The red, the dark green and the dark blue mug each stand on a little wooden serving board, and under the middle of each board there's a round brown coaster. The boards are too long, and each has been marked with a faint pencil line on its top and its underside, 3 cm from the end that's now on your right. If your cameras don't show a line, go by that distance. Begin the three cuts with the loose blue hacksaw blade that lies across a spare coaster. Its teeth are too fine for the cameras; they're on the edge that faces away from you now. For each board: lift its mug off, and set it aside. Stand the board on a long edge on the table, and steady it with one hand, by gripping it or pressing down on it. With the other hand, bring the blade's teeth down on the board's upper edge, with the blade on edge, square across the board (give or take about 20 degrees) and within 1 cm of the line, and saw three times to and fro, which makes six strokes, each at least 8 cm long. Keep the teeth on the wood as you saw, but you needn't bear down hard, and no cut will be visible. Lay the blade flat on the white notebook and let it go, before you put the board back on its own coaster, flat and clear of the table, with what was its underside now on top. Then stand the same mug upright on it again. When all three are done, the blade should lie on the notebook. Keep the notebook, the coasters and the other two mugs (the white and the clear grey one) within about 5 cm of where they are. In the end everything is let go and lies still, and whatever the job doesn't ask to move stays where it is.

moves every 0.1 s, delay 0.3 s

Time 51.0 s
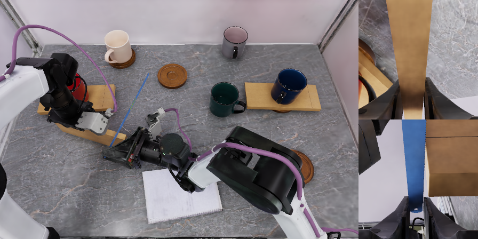C561 R446655314406503533503600499012 L416663338498600502469501405016

R500500503 L496508496
R500500503 L496508496
L496508496
L496508496
L496508496
L496508496
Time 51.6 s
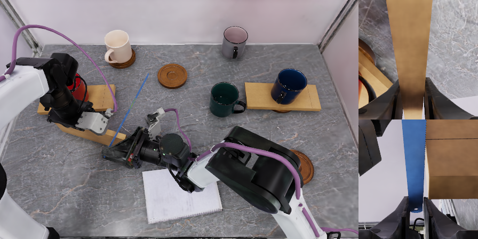C561 R446655314406502533501600499012 L416663338498600502469501405016

R501486501503500503490 L496508496
R500472501506500506490 L496508496
R502459500508500509490 L496508496
R504445499510501511490 L496508496
R508438492510501511490 L496508496
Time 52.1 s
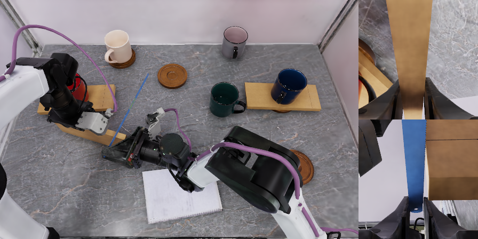C561 R446655314406501533501600499012 L416663338498600502469501405016

R513431485510502511490 L496508496
R519431471511502510490 L496508496
R522437463510502508490 L496508496
R523454455512502499490 L496508496
R524468453515501491490 L496508496
R532481462521500479490 L496508496
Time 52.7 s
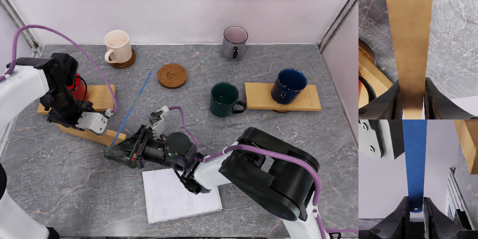C561 R450647311406500533500600499012 L416663338498600502469501405016

R538491472526499470490 L496508496
R544498482530497462490 L496508496
R548505486533494456490 L496508496
R550511488533490453490 L496508496
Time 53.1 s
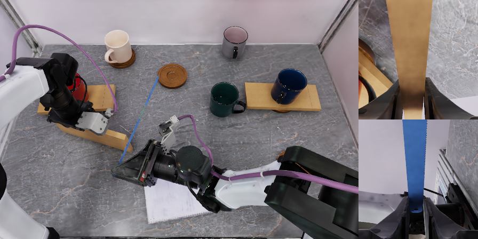C561 R458643298406511532514599506012 L416663338498600502469501405016

R551511490533486452490 L496508496
R548504493533481453490 L496508496
R549499495532477455490 L496508496
R548497495531473456490 L496508496
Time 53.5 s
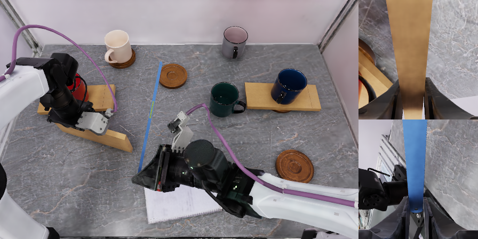C561 R472645293414539532549582531012 L416663338498600502469501405016

R549497493529469456490 L496508496
R548496493527465458490 L496508496
R545496493525461459490 L496508496
R546504499522458460490 L496508496
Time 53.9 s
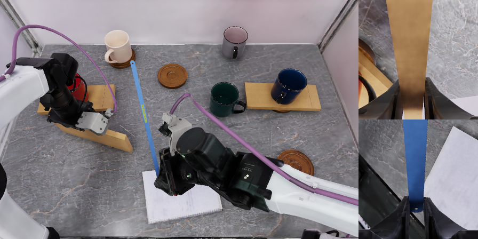C561 R485647292431567528568545559012 L416663338498600502469501405016

R546512503519455461490 L496508496
R551522511515453463490 L496508496
R554527518512452466490 L496508496
R553532525509455472490 L496508496
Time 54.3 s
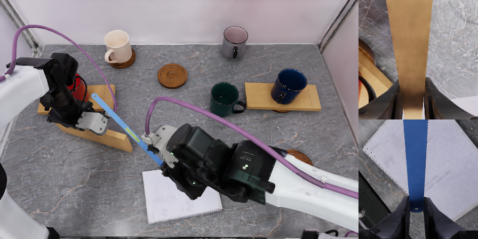C561 R498649290453586522553507585012 L416663338498600502469501405016

R551537528506459476490 L496508496
R541541521503467482490 L496508496
R530540517502475487490 L496508496
R513532513503483495490 L496508496
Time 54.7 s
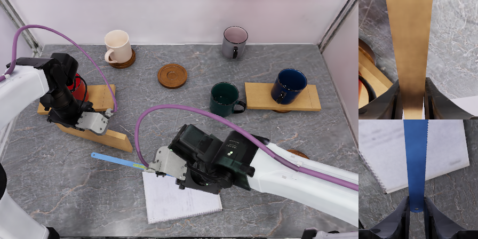C561 R514659294478597513515491598012 L416663338498600502469501405016

R501526513505490500490 L496508496
R501521505504493500490 L496508496
R506519498501496498490 L496508496
R514515491498496495490 L496508496
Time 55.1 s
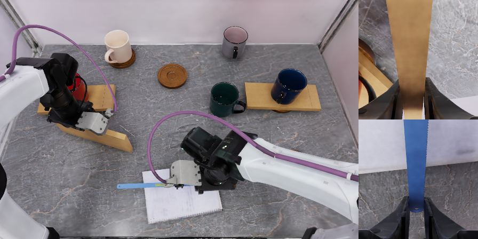C561 R526673297493600504494495600012 L416663338498600502469501405016

R517512488496497493490 L496508496
R512506493498497495490 L496508496
R508502496500497497490 L496508496
R504499499501497499490 L496508496
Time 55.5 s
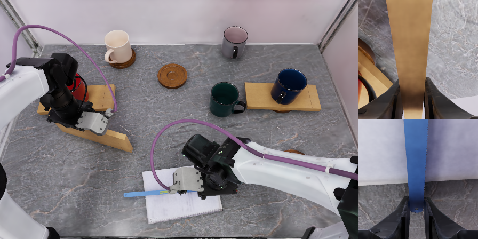C561 R529679294498600500492499600012 L416663338498600502469501405016

R504499500502497499490 L496508496
R504499500502497499490 L496508496
R504499500502497499490 L496508496
R504499500501497499490 L496508496
R504499500502497499490 L496508496
R504499500502497499525 L496508496
R504499500501497499525 L496508496
R504499500502497499523 L496508496
R503499501502497500500 L496508496
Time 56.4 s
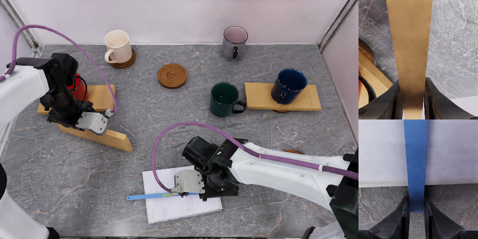C561 R530681293501600499492501600012 L416663338498600502469501405016

R502499501502497500500 L496508496
R502499501502497500500 L496508496
L496508496
R503494498500499500500 L496504496498499501490
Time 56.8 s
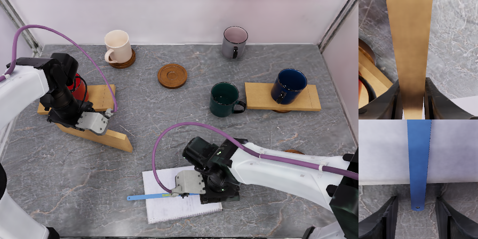C561 R530681293502600498492502600035 L416663338498600502469501405016

R505489496499501499500 L497499496499499500490
R500478496 L496486495504497499490
R493467497 L497474494509496497490
R484465502501501502500 L500460490516487496490
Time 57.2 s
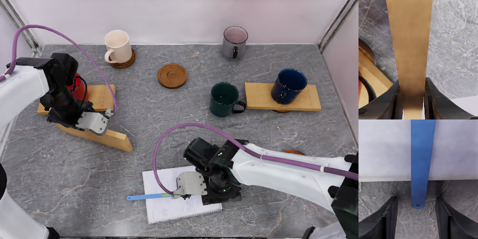C561 R532680293503600499490502599036 L416663338498600502469501405016

R476466507504500505500 L504446489523479495490
R480477505503501505500 L517443491526466494490
R487484502502502503500 L528449492526456494490
R491487501501502503500 L543460493524450491490
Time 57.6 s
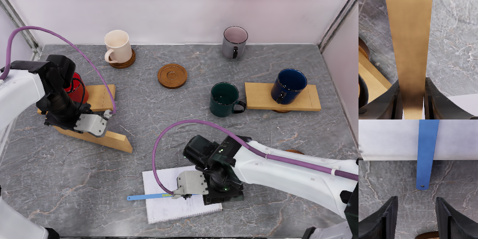C561 R531675293505600498489503599036 L416659335498600507474506404016

R490488502502502503500 L549467494523445488490
R489488503502502504500 L550466496525442483490
R489489504503502504500 L550460499528441479490
R490490504502502504500 L553453505532441473490
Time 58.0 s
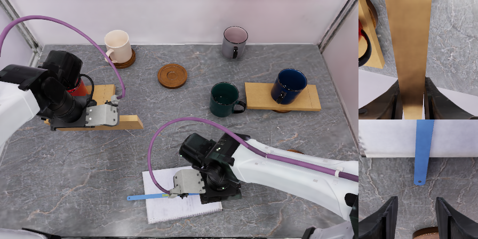C561 R530673292505600498488503599036 L427647331495597526508526404016

R493493502502501503500 L556448509534442468490
R497497500 L559448515534445461490
L561448520534447456490
L561454536533449451490
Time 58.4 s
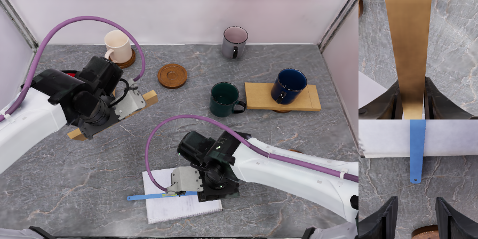C561 R528670293502600500489500599036 L443643326491592538553536424016

L562457550533451447490
L561465568531453444490
L561472580529455443490
L560478587527457442490
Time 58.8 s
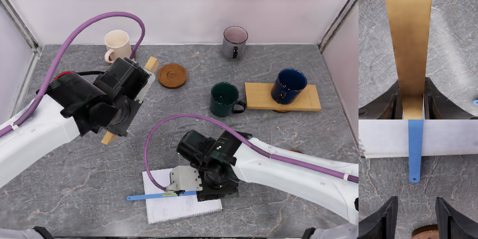C561 R527670293501600501490499599036 L461637328497584554589527464016

L556479589526458441490
L553476588525459439490
L551473587525460437490
L549473585524462436490
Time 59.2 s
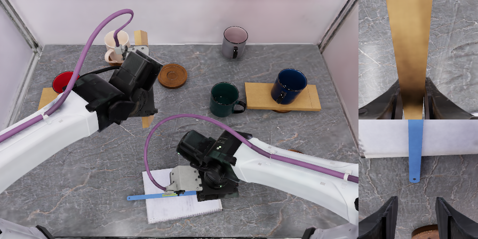C561 R527670293501600501490499599036 L476640344505573569599488505016

L547471584524464436490
L546469583523466436490
L545463584524468435490
L542459580525471440490
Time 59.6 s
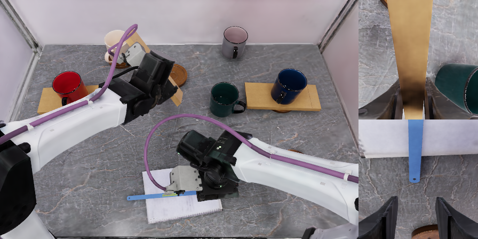C561 R527670293501600501490499599036 L490648363509561579575444534016

L537457573524475445490
L526462557522481458490
L518466544520486469490
L510472531518491480490
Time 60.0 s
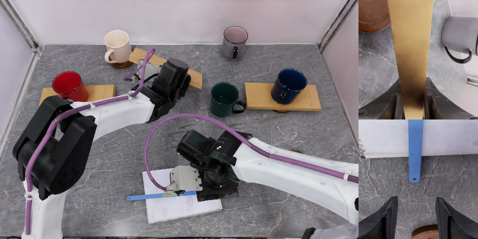C561 R527670293501600501490499599036 L502660381510550586531416545016

L506475524516494487490
L504477520514495490490
L502482516512496493490
L501489513510496495514
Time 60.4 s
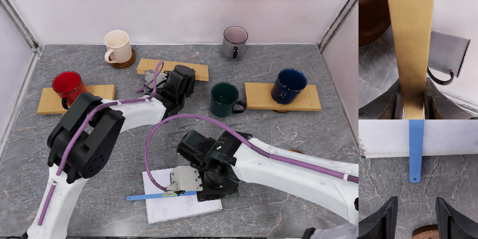C561 R528670293501600500490500599036 L507668389510543590508410543016

L500496509508497496500
L499501506506497498508
L498501505505497498500
L498499504505497498504
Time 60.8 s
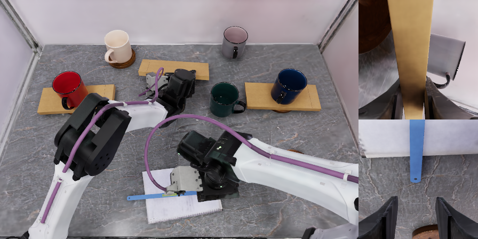C561 R528670293502600500490500599036 L507670391510539592504408538022

L497499505506497497505
L496503504505497498508
L497504503505498498500
L497505501505498499500
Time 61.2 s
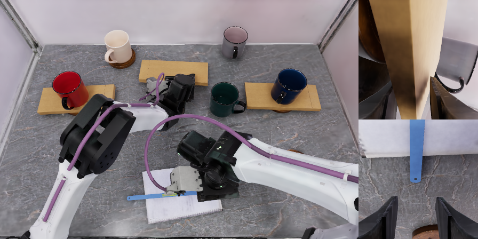C561 R528670293502600500490500599036 L507676390509540591505408540029

L496509498503498500500
L495511492502498501500
L493512486501498501500
L492510478499498503500
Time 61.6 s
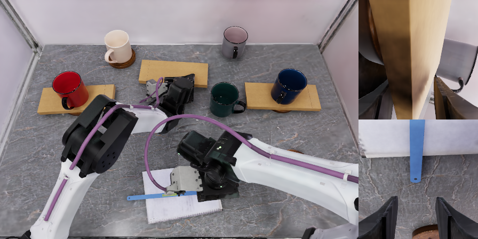C561 R528670293502600500490500599036 L507676390510537592502407537034

L492507472497498505500
L493497471495499507500
L493486474494499506500
L494472482496500506500
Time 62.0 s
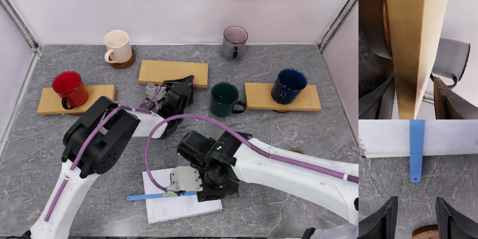C561 R528670293502600500490500599036 L506676388510533594499406533033

L494459488498499504500
L497453496
L500448502505499498500
L500456504506499497500
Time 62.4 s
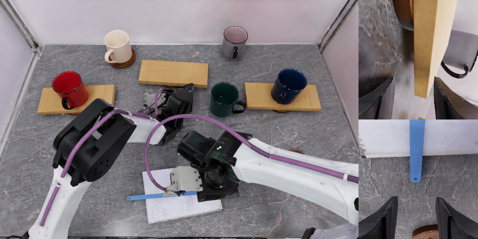C561 R528670293502600500490500599036 L505676379509540591504408540034

L500466504505498498500
L500472504505498498500
L500472504505498498500
L501470505506498497500
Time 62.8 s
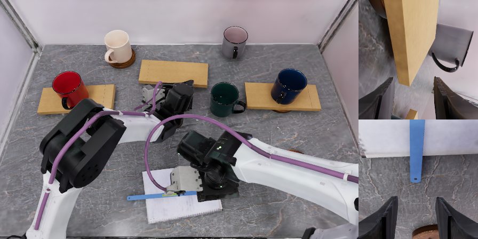C561 R528670293502600500490500599036 L505670378509541591505409541034

L501470505506498497500
L501471505506498497500
L501476505505499498500
L501485504503500499500
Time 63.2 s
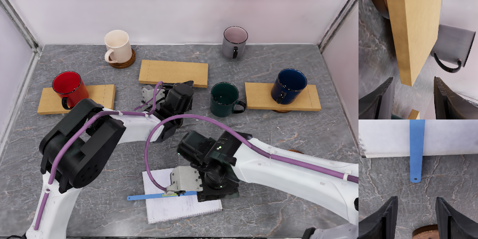C561 R528670293502600500490500599036 L505669378508542591505409541034

L501494503
L501499502
L501499502
L501499502
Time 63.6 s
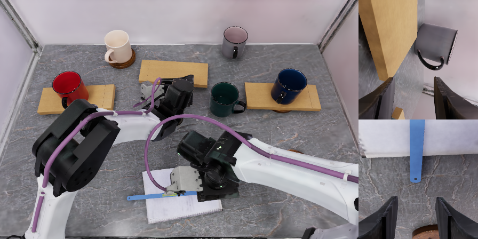C561 R528670293502600500490500599036 L505663378508538592503407538034

L501499502
L501499502
L502500501
hold
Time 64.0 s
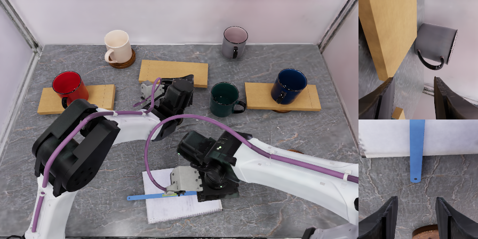C561 R528670293502600500490500599036 L505663379508538592504407537034

L501502500
L500503500
L500503500
L501503499
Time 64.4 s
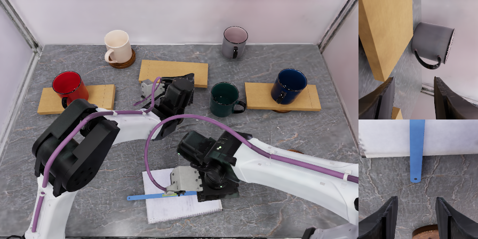C561 R528670293502600500490500599036 L505662379508537593503407537034

L501503499
L501503499
L501503499
L501503499
L502505497499504505500
L503506495498508511500
L506504492497515521500
L508502489497521528500
L511494487498528536500
L511485486499533540500
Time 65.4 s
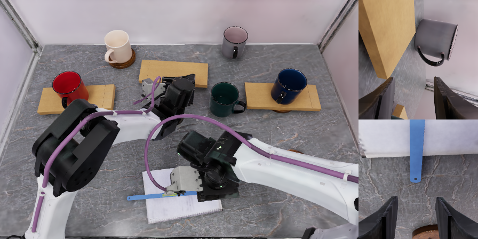C561 R528670293502600500490500599036 L506663378510538592509408537034

L511475487502536541506
L510471488504538541506
L508475487505539541506
L507481486506540541500
